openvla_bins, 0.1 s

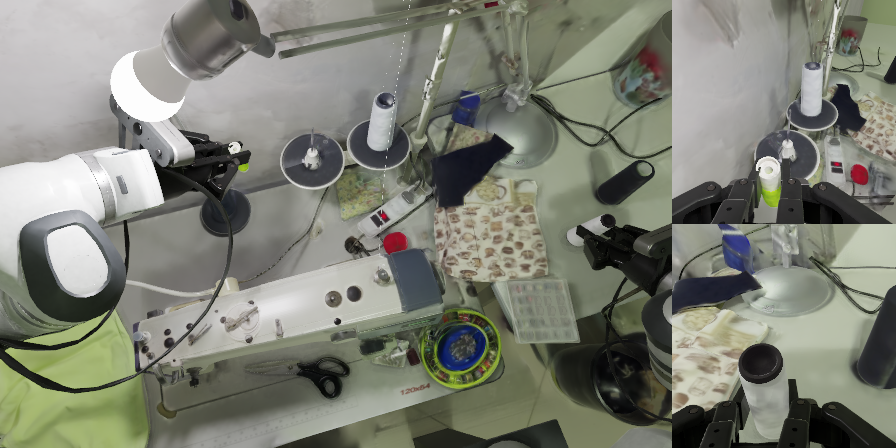R 500 10 820, -28 -50 82, 94 -31 13, 34. L -150 -108 640, 63 -32 71, 67 69 -29, 18. Camera 831, 0 -38 -93

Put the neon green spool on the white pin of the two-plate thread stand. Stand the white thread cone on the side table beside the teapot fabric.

128 129 130 128 128 128 0 128 128 128 128 128 128 1
